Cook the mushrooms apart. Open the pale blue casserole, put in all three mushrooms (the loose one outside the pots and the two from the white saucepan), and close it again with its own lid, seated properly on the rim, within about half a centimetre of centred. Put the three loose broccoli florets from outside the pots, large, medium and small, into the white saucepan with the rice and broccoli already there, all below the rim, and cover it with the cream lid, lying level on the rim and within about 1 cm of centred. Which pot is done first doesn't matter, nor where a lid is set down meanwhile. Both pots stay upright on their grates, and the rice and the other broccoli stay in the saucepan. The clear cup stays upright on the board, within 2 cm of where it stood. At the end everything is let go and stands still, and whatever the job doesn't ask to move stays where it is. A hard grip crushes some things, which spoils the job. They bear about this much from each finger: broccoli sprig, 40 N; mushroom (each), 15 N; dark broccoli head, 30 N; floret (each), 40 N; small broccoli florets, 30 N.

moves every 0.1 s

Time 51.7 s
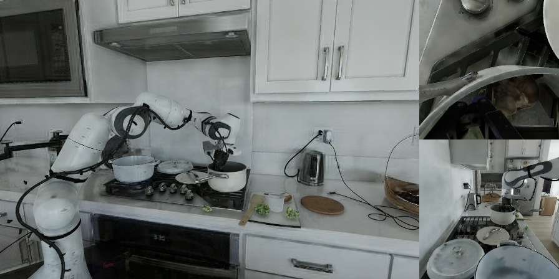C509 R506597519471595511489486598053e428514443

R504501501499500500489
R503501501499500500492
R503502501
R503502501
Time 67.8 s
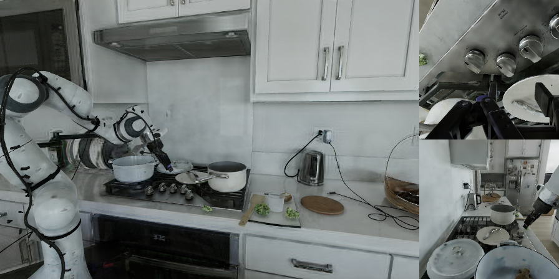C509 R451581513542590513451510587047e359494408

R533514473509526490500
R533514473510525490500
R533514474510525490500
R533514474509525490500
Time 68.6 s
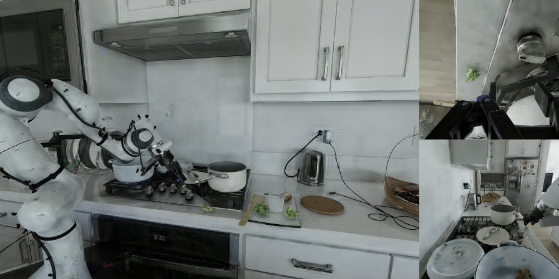C509 R472592494557582498508497600047e356496421

R532515478509524491500
R531516479510524491500
R530516482510522492500
R526515486509519493500
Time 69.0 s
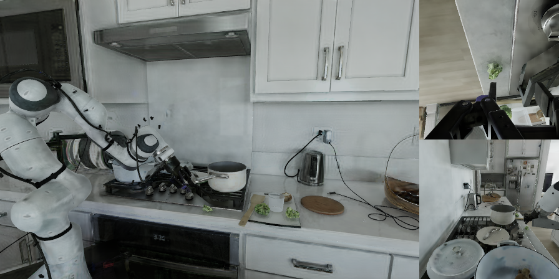C509 R480596487561579490530489595047e357497429

R523512490508516494500
R516507498506510496500
R514504502505507496500
R512503505505506496500
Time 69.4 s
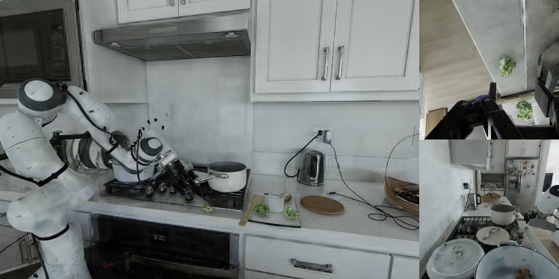C509 R486599481562577483545483588047e359497435

R512504505505505497500
R512504505504504497500
R511504506504504497500
R511504506504504497500
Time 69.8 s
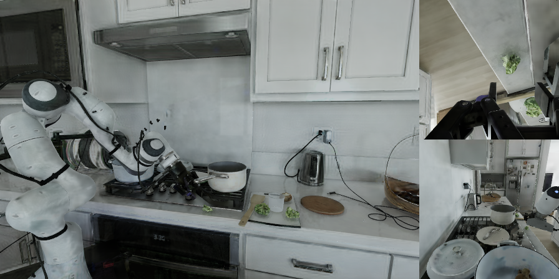C509 R488600479562576481550481584047e360498437

R510504507504503497500
R510503507504502498500
R508502509504501498500
R506501511503499498500
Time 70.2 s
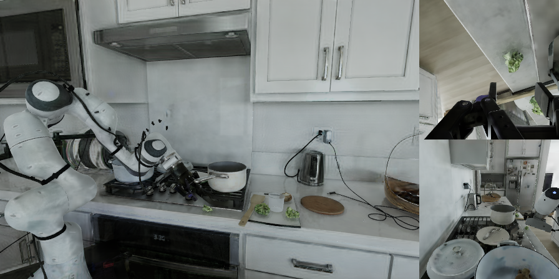C509 R490601477562576478555479581047e362498439

R504501512503498498500
R503501513503498499500
R503501512503498499500
R503501512502498499500
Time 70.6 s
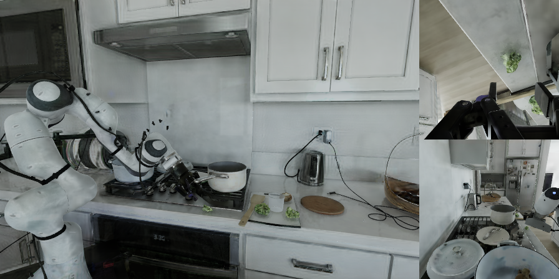C509 R491601478562576479554477581047e362498439

R503501510
R502501507
R501500504
hold
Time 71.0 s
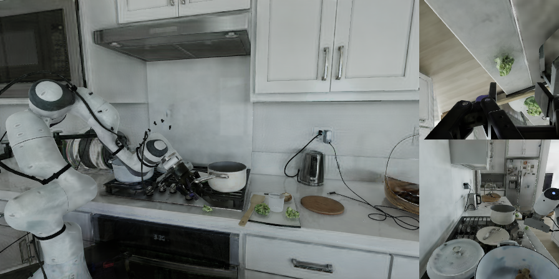C509 R491602480563576481553476581047e364498439

hold
hold
hold
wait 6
R508511495500500500489
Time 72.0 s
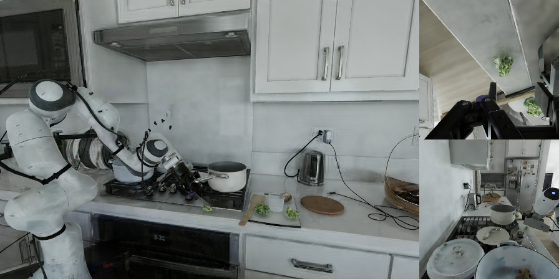C509 R491602480563576481553476581046e365498440

R517523491501500501489
R522529490501500501492
R522528492502501502500
R519523497503500502500
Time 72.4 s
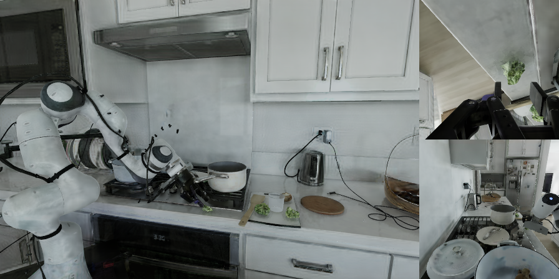C509 R497609476562576480554477581036e371499445

R517518501503500501500
R515517502
R511511503502500501479
R507506503501500500479
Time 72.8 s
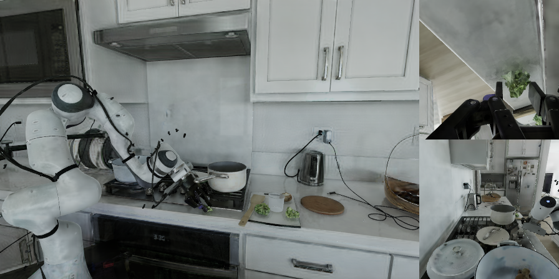C509 R500614476562576481554477581033e377500448

R504501504501500500482
R502499505501499500492
R502499504
R502499503
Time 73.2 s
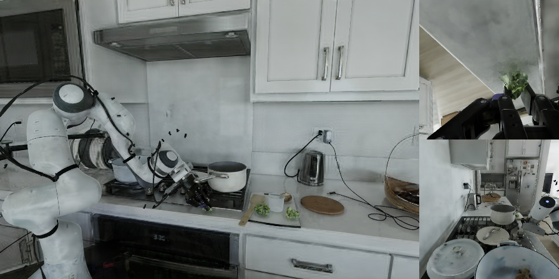C509 R501615476562576481554477581015e377500448

R501499502
R501500501
hold
hold
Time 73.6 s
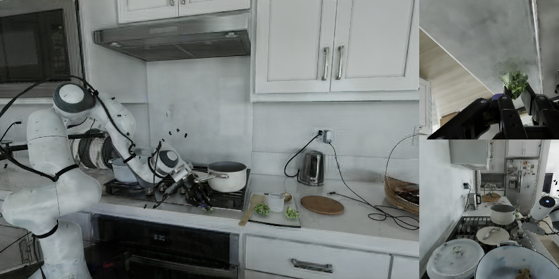C509 R501614476562576482554476581015e378500448

hold
R494492502
R489484504
R483476505
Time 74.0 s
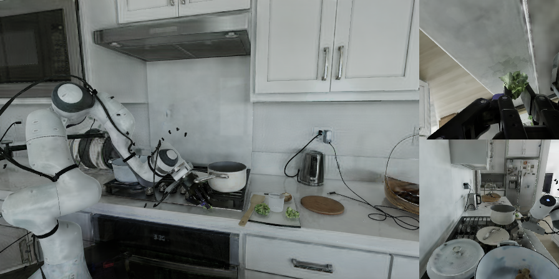C509 R501612478563576483553474581015e377499446

R477474503
R479484499
R483494496498501502500
R488500493498502503500
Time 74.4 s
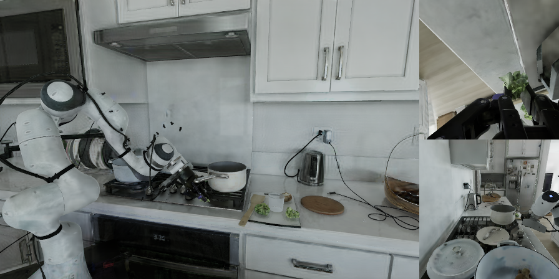C509 R498606480564576484552473581015e372497442

R491502491498502503500
R493501492498502502500
R492502493498501502500
R493501495
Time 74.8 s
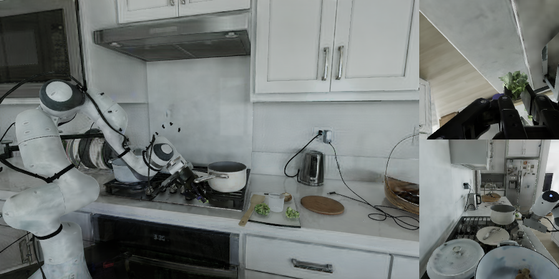C509 R497606479562576483553474581015e372497441

R495500496
R498499498
R500498498
R501498499
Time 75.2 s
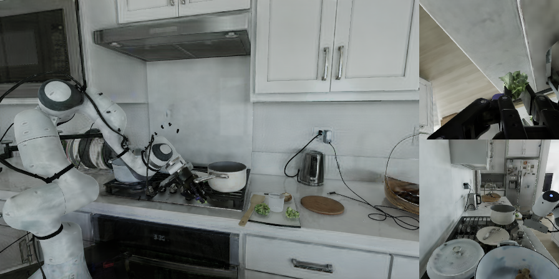C509 R495607478561577482554476581015e371497440

R501498499
R501498499
R501498499
hold
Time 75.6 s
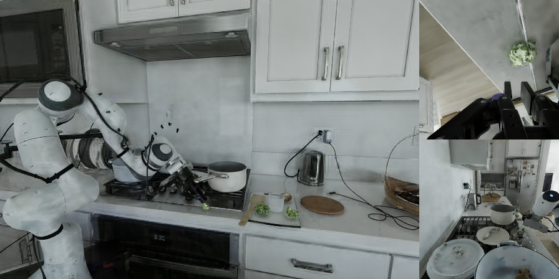C509 R495606478562577482554476581015e370497441

hold
hold
hold
hold
hold
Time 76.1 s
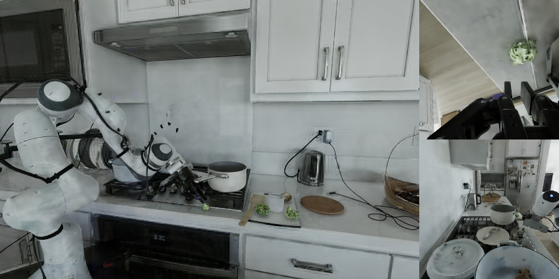C509 R496606478562576482554476581015e370497441

R497499506499496506532
R495497510498493510531
R493497514498491513529
R495500514499493511519
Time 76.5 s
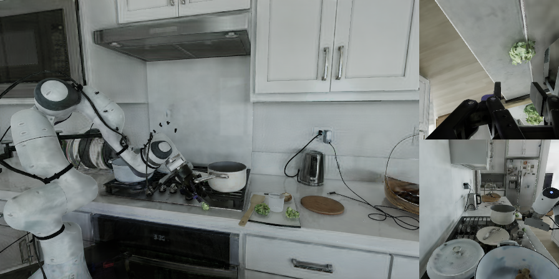C509 R494604479559578482551480584037e370496438

R497502514500493511510
R497503512499493511500
R497501512499493512500
R497500513499493512500
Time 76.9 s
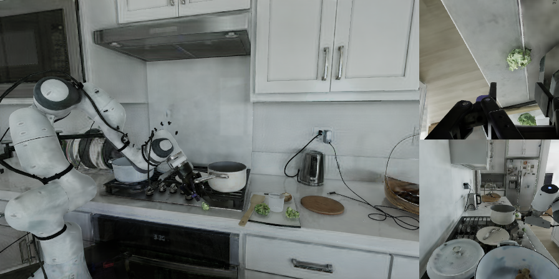C509 R492604481554583485547486587047e373495434

R497500514499493512500
R499501512499495510500
R500503509500496507500
R502504507500498505500
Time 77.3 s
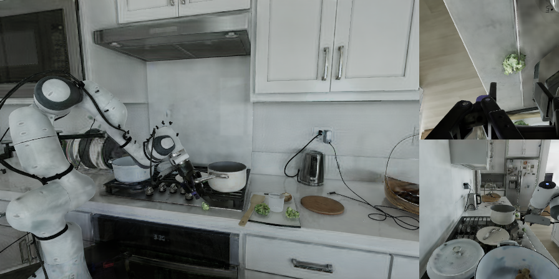C509 R491603483548587486543490590047e375494431

R502504504500499504500
R502503504500499503500
R503502504
R503501504
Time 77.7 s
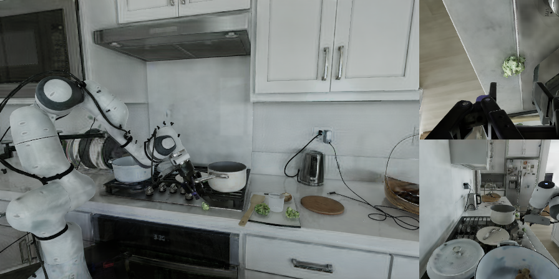C509 R491604484547587487542491590047e377493430

R502501502
R502501501
hold
hold
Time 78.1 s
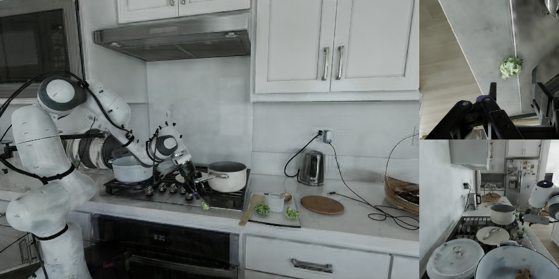C509 R492604485545588487542491590047e379493429

hold
R500498499
R500498499
R500498499
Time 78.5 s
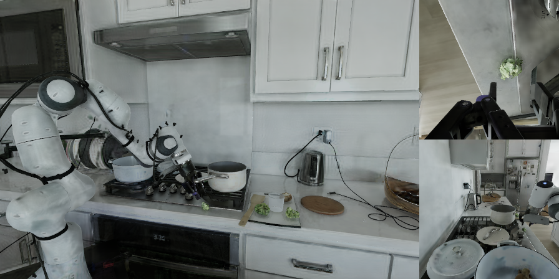C509 R492604485545588487542492590047e379493429

R500498498
R500499498
R500499498
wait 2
R502502498504508499492
R504505497508514498492
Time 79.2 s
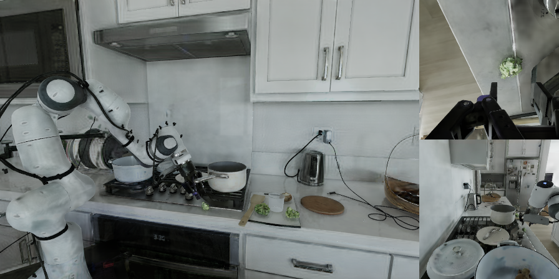C509 R492604485545588487545490589042e379493429

R505509497510519498493
R507512497512521498500
R507516498511519498500
R507518501511517499500
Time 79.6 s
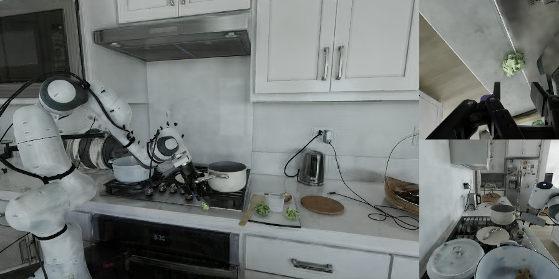C509 R493606482546588485561481577038e381493430

R507519503509511500500
R508519505508505501500
R508518507506502501500
R508517509506500501500
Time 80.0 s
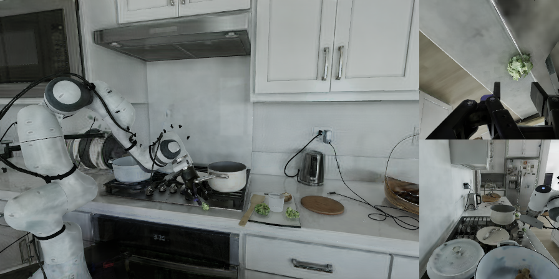C509 R495610480546587484566479572038e385493429

R507515511506500502500
R506514511506499502500
R506513511506499502500
R505513510505499502500
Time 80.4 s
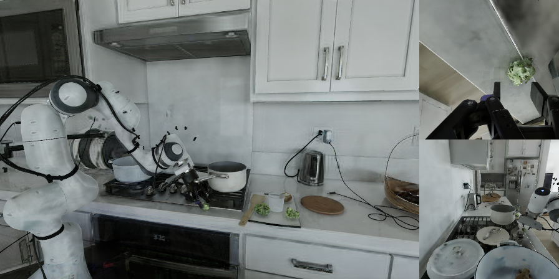C509 R496613480546587484566478572038e391493427

R504510510505500502500
R502508510505500502500
R501505510504500502500
R501503509504500502500
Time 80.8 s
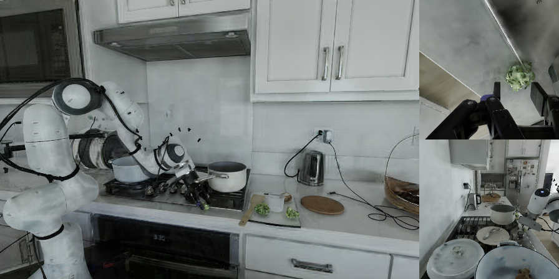C509 R497614481546588486566477572038e395494425

R501502508503500502500
R501502507503500502500
R500503505503500502500
R500503503
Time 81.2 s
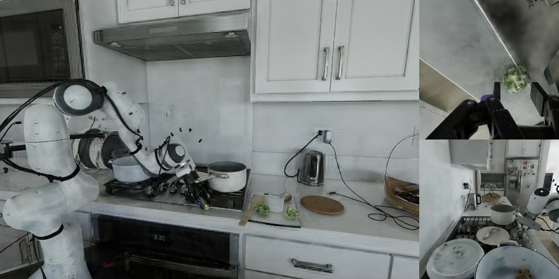C509 R497615482545588487566476571038e396494424

R500502502
R499501502
hold
hold
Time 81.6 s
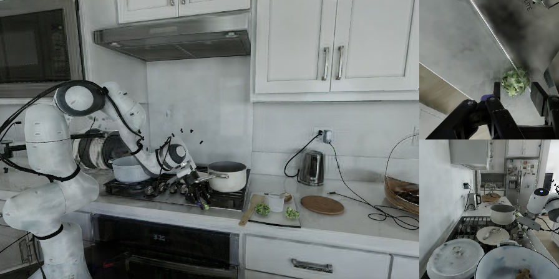C509 R497615483544589488567476571038e397494423

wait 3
R497499498499500500500
R495499497498500501500
R492499495496500502500
R490499494495500503500
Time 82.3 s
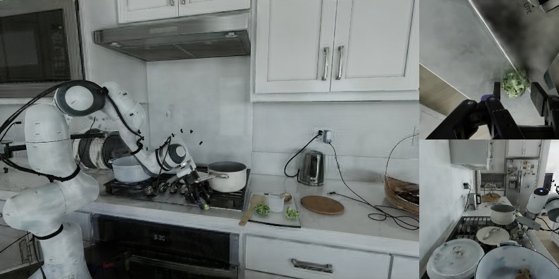C509 R497615483543590489567477571038e397494423

R488499492495500502500
R486498490495500501500
R485498489495500500500
R485498488496500499500
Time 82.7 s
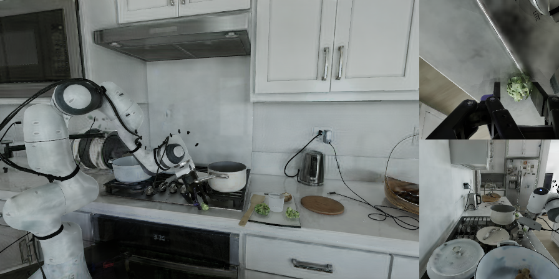C509 R494616483540591487568480571038e394494425

R486497487496500498500
R487497488497499498500
R488497488
R488497489
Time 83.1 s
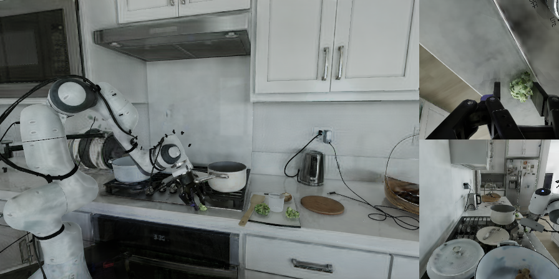C509 R490616481540591486568481571038e388493428

R491497490
R491497490
R490497491
R491497492
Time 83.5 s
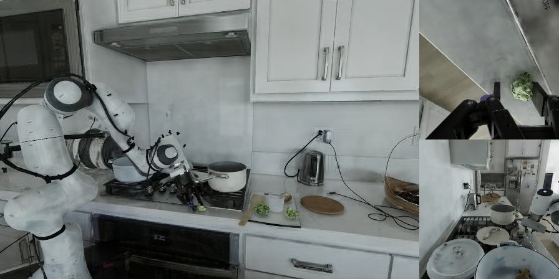C509 R488616480540590485568481571038e384493430

R493497493
R495497494
R496497495
R497498495
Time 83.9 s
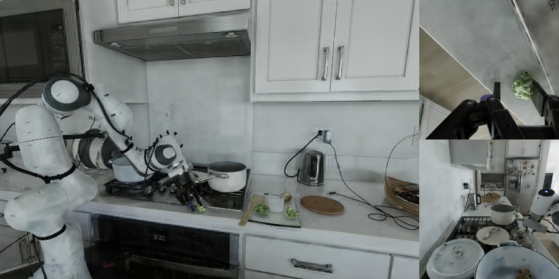C509 R487616479541590485567481571038e382493430

R497498496
R498498497
R499499499
hold
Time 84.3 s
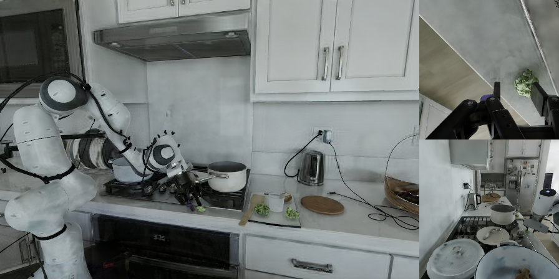C509 R487615478542590485567481572038e379493431

hold
hold
hold
R501495502
R502488503
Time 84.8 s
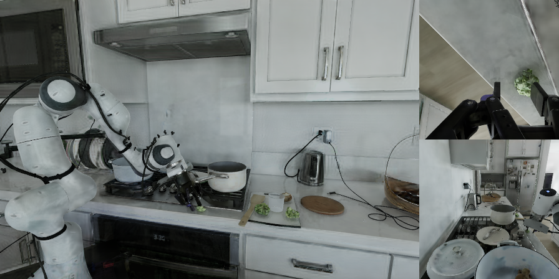C509 R487614478542590485567481572038e379493431

R504485504498494503500
R505483504495488505500
R505484504492483507500
R505486504490480509500
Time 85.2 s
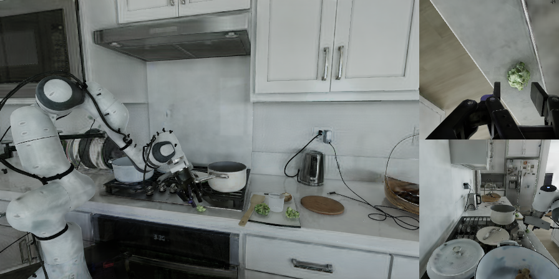C509 R488610479541591487557486581038e378493429

R505488505489479510500
R505490506489478511500
R503495506492485509500
R502499505495492507500
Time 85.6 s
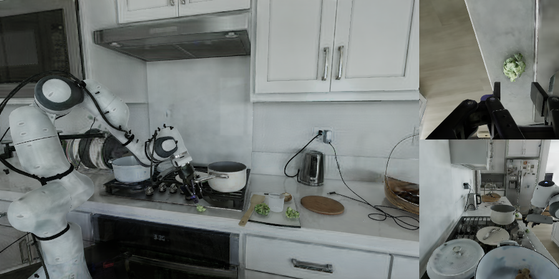C509 R489606479538591486541496591038e378493428

R500502504497497506500
R500503503498499505500
R500503502499500504500
R500503502499500504500
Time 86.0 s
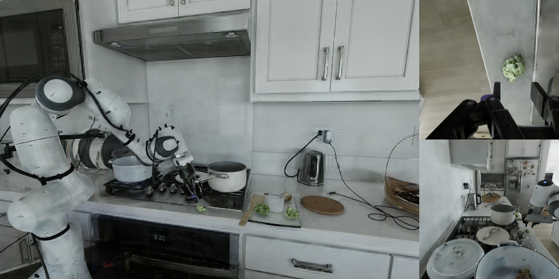C509 R489607480537592486539499592038e380493427

R501502502499500503500
R501502502
hold
hold
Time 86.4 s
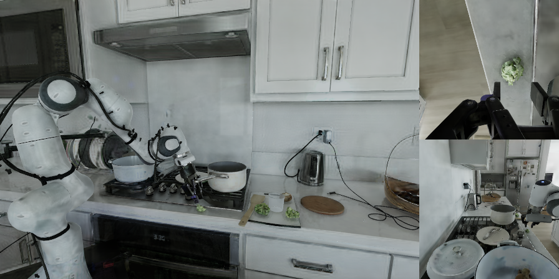C509 R489607481534593486539500592038e382493427

hold
R500499498
R500498498
R500498498
R501498498
R502508497502504497495
R504515497505508494495
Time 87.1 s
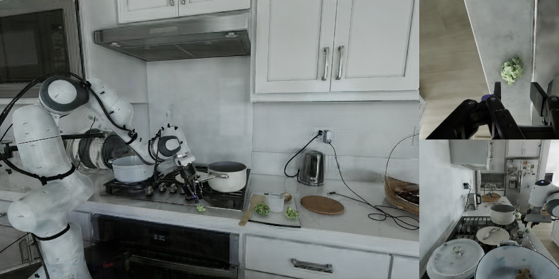C509 R489607480535593485540500592035e383493427

R503517497506508494500
R503521499506505496500
R503521500505503498500
R504521502504502499500
